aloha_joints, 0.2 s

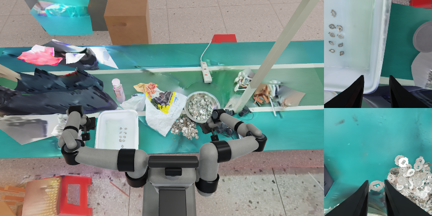R joints -52 61 -72 -99 -87 -57 -20, 337 -255 91, -1 4 -100, -31 95 4, 20. L joints -71 80 -78 -78 -90 -66 7, 302 490 240, 0 0 -100, -17 99 0, 32. Camera -159 29 1352, 48 2 -88, 0 -100 -2
[-1.246, 1.394, -1.361, -1.368, -1.571, -1.147, 0.118, 0.36, -0.900, 1.057, -1.249, -1.726, -1.527, -0.987, -0.353, 0.23]

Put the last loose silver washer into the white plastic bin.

[-1.246, 1.394, -1.361, -1.368, -1.571, -1.147, 0.118, 0.38, -0.966, 1.092, -1.326, -1.886, -1.139, -0.856, -0.676, 0.00]
